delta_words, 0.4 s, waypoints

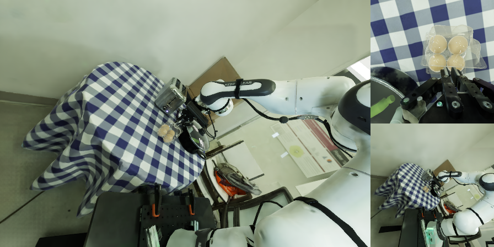R 309 364 533, -2 99 -15, -96 3 27, 12. Camera 461, 48 45 76, 68 -73 0

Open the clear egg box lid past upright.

R left 17 up 35 near 58 tipaway 1 cw 1 tipleft 1 open 1
